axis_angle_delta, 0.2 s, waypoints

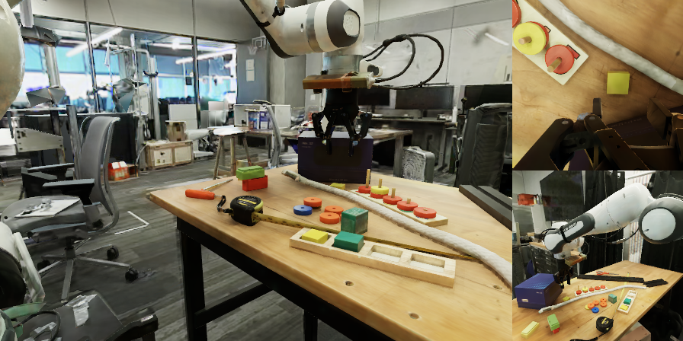R 717 164 96, 0 -2 -100, -32 95 -2, 45. Camera 58 -288 220, 64 74 -21, 75 -66 -1

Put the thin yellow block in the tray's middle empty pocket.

position: 0.5 0.4 -1.7; rotation: 0.99 0.02 -0.14 1.2; gripper: 4.5
